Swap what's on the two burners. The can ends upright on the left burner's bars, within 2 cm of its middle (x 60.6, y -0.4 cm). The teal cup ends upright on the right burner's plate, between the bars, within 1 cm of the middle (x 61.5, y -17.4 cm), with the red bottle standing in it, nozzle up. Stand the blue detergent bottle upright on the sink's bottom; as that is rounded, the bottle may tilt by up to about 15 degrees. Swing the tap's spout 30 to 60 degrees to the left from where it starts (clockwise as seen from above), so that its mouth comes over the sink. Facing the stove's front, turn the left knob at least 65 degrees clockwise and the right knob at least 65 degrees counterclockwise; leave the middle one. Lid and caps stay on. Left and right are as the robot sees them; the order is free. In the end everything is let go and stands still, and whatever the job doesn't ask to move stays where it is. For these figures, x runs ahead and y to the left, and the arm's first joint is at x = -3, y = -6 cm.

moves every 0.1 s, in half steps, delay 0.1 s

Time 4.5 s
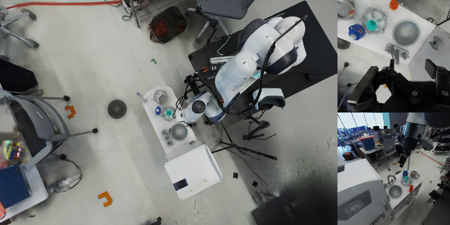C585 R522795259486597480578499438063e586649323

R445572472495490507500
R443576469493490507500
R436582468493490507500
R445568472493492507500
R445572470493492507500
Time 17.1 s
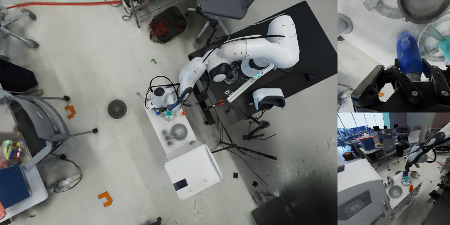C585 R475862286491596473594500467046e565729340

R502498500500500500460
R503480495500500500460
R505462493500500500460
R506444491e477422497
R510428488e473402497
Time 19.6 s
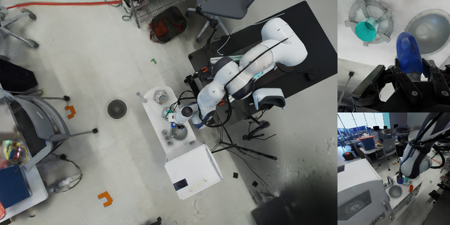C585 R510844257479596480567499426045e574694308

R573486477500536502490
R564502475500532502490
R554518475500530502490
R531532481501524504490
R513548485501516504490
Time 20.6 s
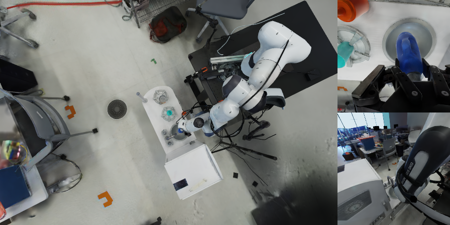C585 R524854246476596486550500413044e589703291

R483566477
R483566477
R485564477
R486548482
R487546484
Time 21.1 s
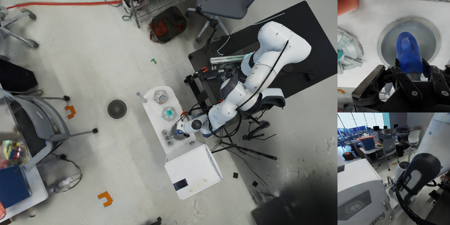C585 R522864243476596486550500413044e591715292

R487542486
R487540488
R488532490
R491530494
R491528496
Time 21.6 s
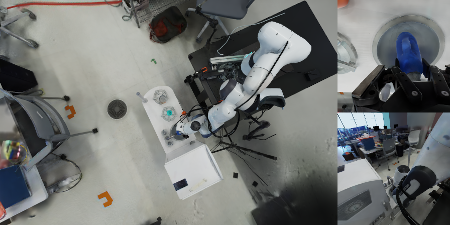C585 R521870241475596486550500413044e593724293

R493528497
R494528499
R494528499
R494524499
R494518499
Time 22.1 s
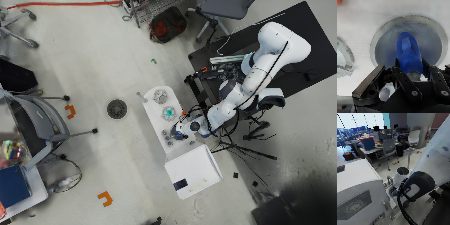C585 R521874241475596486550500413044e594728294

R494512501
R494508501
R496508503
R497506505
R497506505
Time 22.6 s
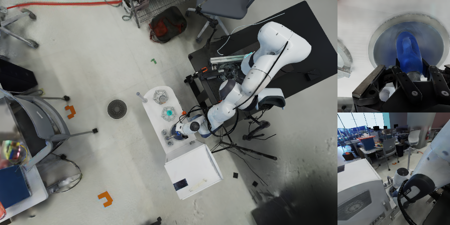C585 R520875240475596485549500413043e594731295

R499506504
R501506504
R501506504
R501504504
R501504504
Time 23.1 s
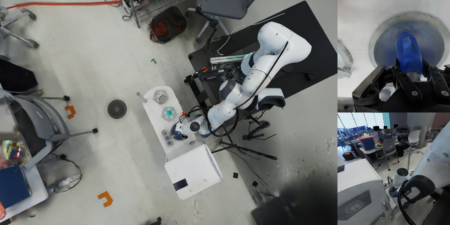C585 R520875240474596486548500412043e594731295

R503504505
R503504505
R503504505
R503504505502500500529
R501504504502500500529
R501504504502500500529
R498498500500500500521
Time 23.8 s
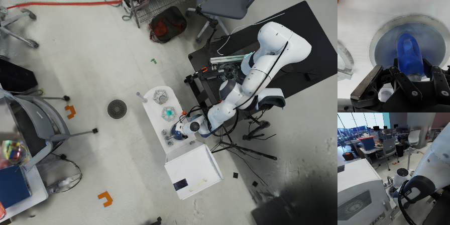C585 R520876241475596487548500412055e594731295

R501470494498500500511
R505444493
R511422496
R523406503
R533394514
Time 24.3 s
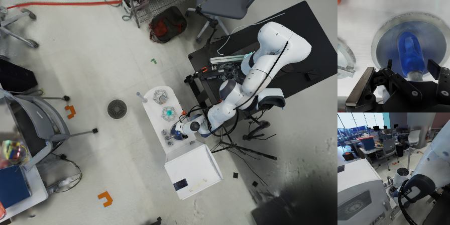C585 R519873241473595486547500412071e594729294

R539388523
R526394546505496493500
R512404569506498489500
R504420571506498489500
R494436579505498487500
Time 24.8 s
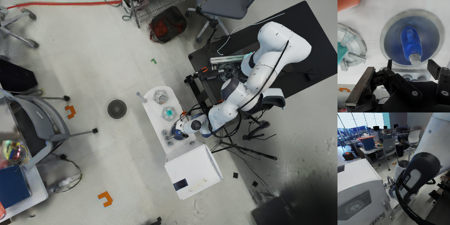C585 R519860245474596488545501411071e591713292

R488450582505496485500
R486458580505496483500e441426551
R480460582505496483500
R476460581504496481500
R477458576504496481500
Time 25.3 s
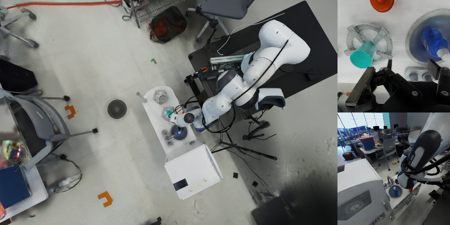C585 R510856261479597492543502410071e582705298

R479458568503496483500
R485460556501494485500
R491464545501494485500
R497466535500494488500
R501470524500494488500
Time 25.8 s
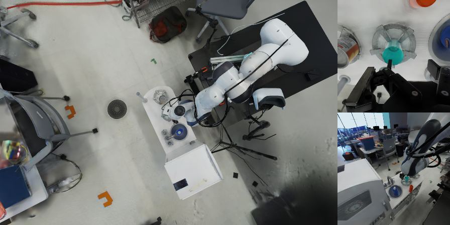C585 R502853275486599496541502409071e575701306

R503470516498492490500
R504472511498492492500
R504474507498492492500
R503474505498492492500
R503474505498492492500
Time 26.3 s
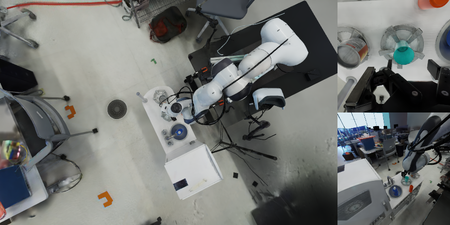C585 R500852280489599497540502408071e573700309

R499474506499492494500
R499474506499492494500
R502476502497492495500
R506478499497492496500
R507478494497492496500
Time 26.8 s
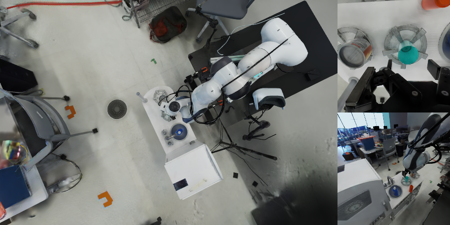C585 R499852283491600498540502408071e572700310

R509478492497492496500
R510478490497492496500
R510478490497492496500
R511480492497494496500
R510484498
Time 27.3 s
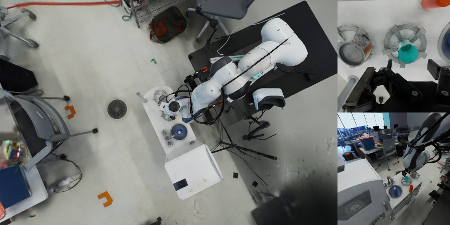C585 R499851282491600497542501409071e572699310

R511490502
R509494504
R507500505
R504502501
hold
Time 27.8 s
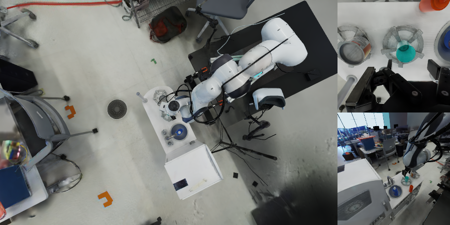C585 R500849282493600496543500410071e571696311

hold
R496500499
R496500499
R496500499
R496500499
R496500499
R496500499
R496502499
R496526501
R495546503
R495548503
R492560502
R487562498
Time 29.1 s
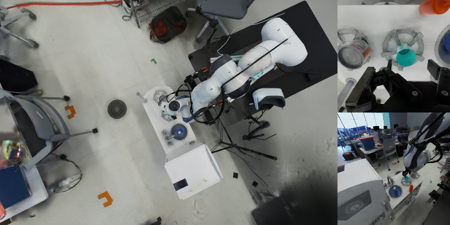C585 R501851282494600497543500410071e571698311

R483560497
R481554498
R481548498
R483544497
R485542497
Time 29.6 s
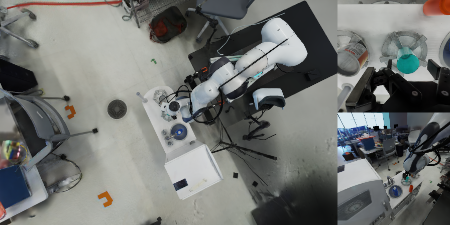C585 R501858283494600497544500410071e571705311

R485540497
R487540497
R487534498
R487528498
R487524498
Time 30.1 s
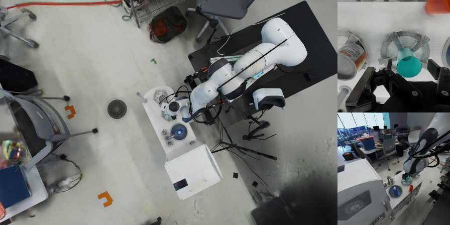C585 R501862282493600497544500410071e572709312

R487520498
R489518498
R492518500
R494516499
R496512501
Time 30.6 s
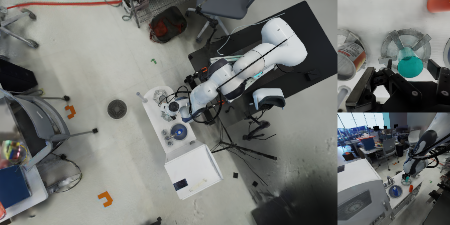C585 R500863282493600496544500410071e572711312

R496508499
hold
hold
hold
R502496502
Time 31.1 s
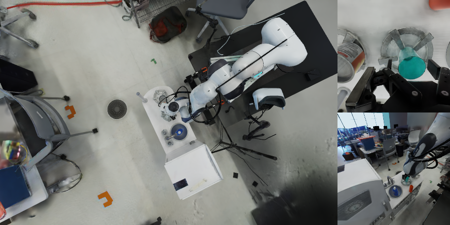C585 R499865282492600496543500410071e572713313

R504496501
R504496501
R504496501
R504496501
R504498501
R504498501
R504496501500500498460
R504496501500500498460
R504496501500500498460
R504496501500500498460
